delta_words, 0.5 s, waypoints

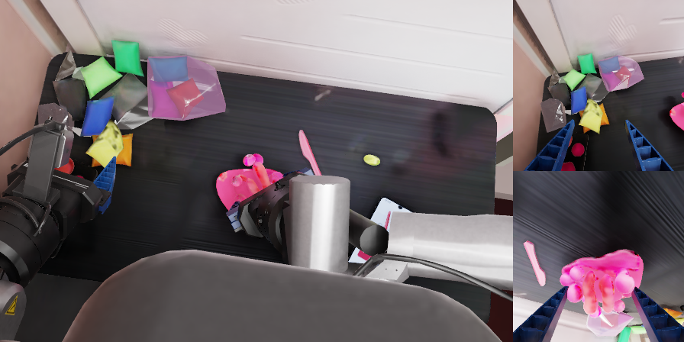R 8 882 155, -19 92 33, -87 0 -50, 77. L -237 792 187, 24 65 73, 95 -1 -30, 64. Camera 941, 0 98 21, 100 0 0

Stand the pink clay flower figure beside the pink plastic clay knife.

R left 2 down 27 near 2 tipaway 0 close 1 L right 0 tipaway 0 open 1
